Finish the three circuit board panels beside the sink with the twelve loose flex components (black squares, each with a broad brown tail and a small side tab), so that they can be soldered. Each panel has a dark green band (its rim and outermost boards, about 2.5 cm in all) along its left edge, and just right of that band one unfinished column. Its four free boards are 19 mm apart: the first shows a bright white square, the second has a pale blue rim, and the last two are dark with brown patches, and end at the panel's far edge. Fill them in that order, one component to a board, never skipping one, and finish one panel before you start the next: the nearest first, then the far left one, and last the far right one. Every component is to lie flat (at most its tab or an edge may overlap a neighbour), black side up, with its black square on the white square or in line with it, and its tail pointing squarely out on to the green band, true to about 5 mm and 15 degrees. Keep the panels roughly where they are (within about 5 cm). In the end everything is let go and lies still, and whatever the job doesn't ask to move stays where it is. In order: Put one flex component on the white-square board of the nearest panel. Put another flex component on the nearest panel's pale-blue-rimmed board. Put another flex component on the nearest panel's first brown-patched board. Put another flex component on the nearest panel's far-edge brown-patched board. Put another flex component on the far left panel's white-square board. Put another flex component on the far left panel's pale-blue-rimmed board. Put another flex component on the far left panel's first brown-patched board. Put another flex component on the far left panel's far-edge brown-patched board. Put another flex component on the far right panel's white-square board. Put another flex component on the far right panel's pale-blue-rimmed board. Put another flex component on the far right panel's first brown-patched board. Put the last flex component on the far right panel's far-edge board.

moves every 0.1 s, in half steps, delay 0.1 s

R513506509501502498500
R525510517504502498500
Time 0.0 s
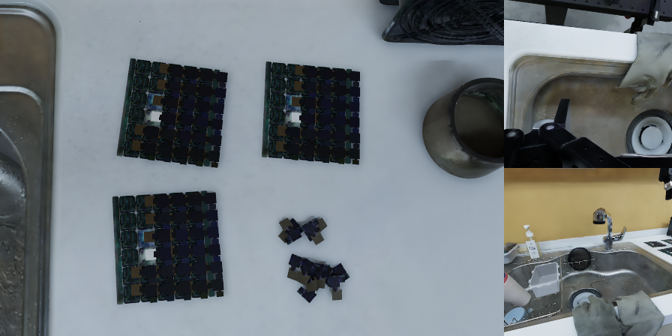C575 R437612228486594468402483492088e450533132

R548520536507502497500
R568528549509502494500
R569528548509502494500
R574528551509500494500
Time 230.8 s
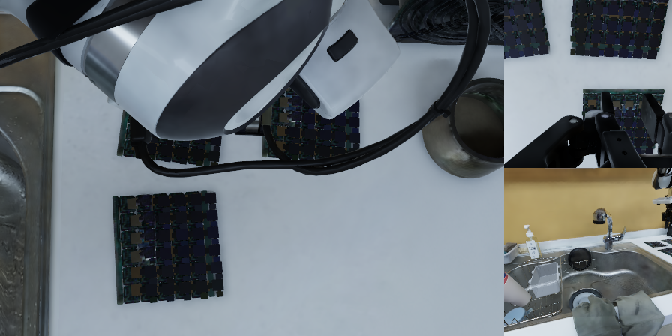C575 R513647305503600502504498600028e443568206

R432436409498494506500
R448448430499496504500
R463460445
R481474465
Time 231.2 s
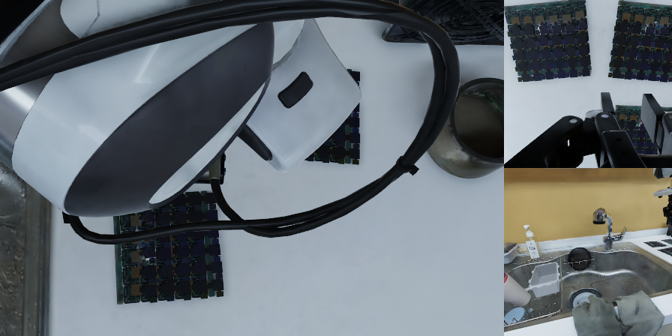C575 R504640295501600501502499600028e437557197

R493482478
R502486489
R506488495
R507486497
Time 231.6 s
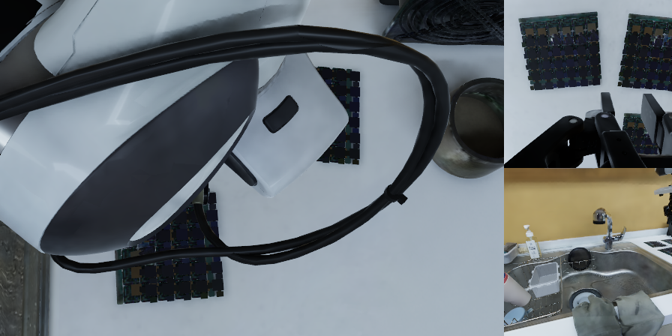C575 R503639292500600501501499600028e436554193

R504486498
R501488498
R500492500
hold
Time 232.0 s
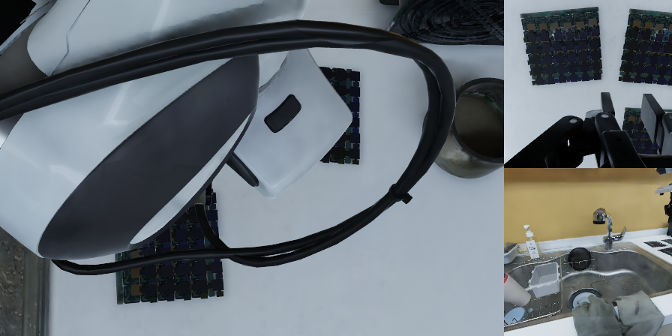C575 R503637292501600501502499600028e436553193

hold
hold
hold
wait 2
R502502501500498500540
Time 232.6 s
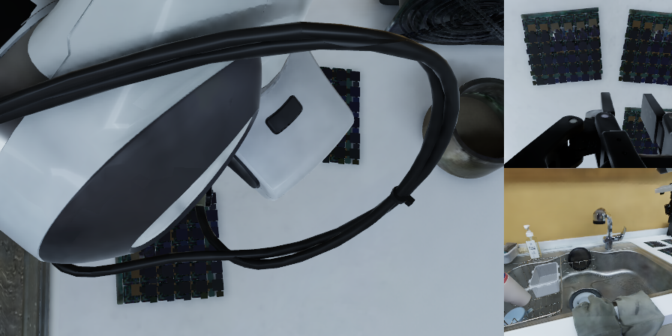C575 R503637292501600501502499600028e437553192

R502502501500498500540
R502502501500498500540
R502502501500498500540
R502502501500498500539
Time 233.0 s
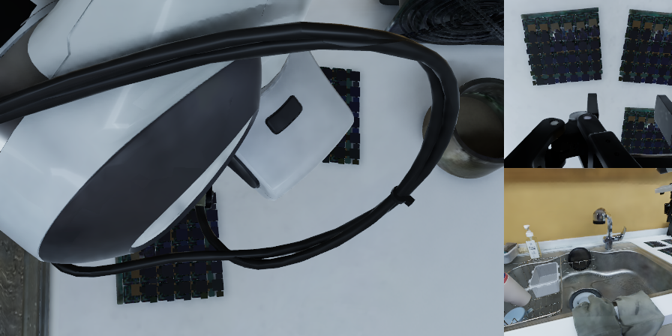C575 R503637292501600501502499600057e437553192

R502502501500498500530
R502502501500498500521
R502502501500498500512
hold
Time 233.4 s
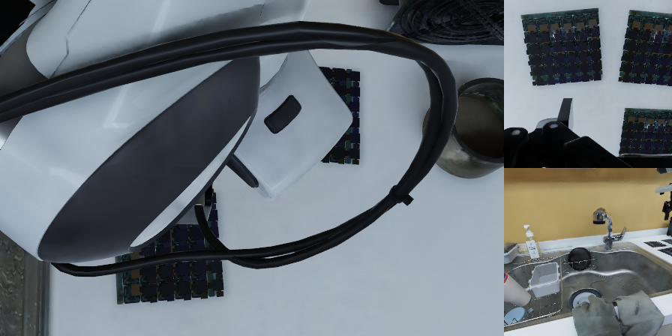C575 R503637292501600501501499600088e436553192

hold
hold
hold
hold
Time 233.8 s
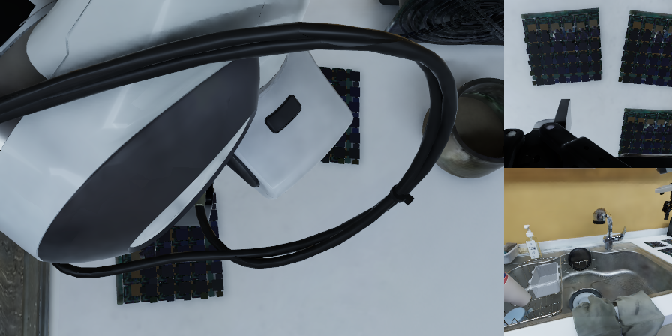C575 R503637292501600501501499600088e437553192

hold
hold
hold
hold
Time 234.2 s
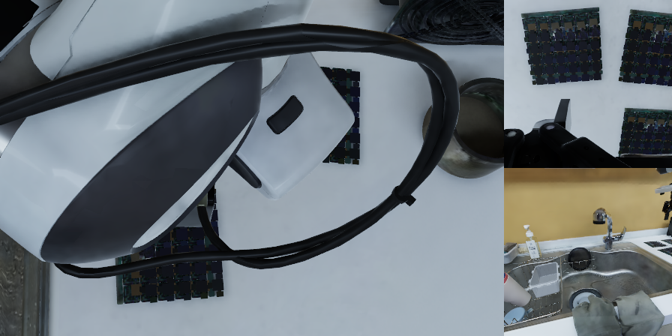C575 R503638292501600501501499600088e437553192

hold
hold
hold
hold
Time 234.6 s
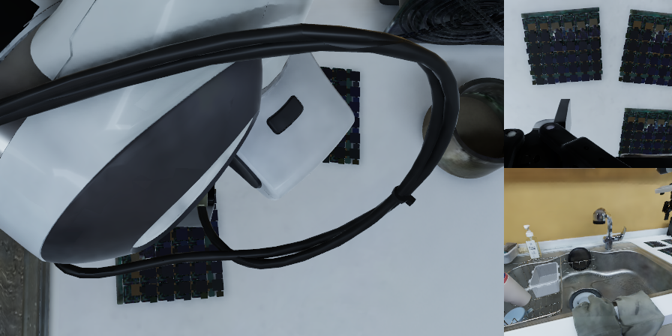C575 R503638292501600501501499600088e437553192

hold
hold
hold
hold
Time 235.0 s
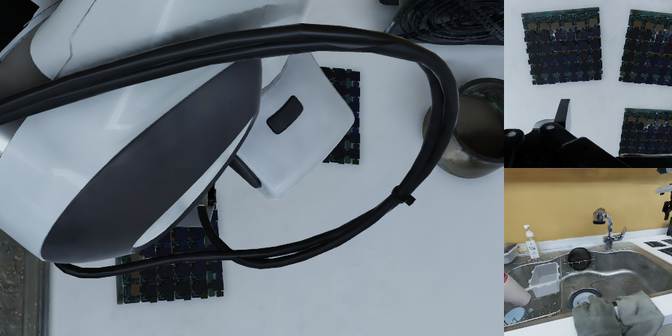C575 R503638292501600501501499600088e437553192

done
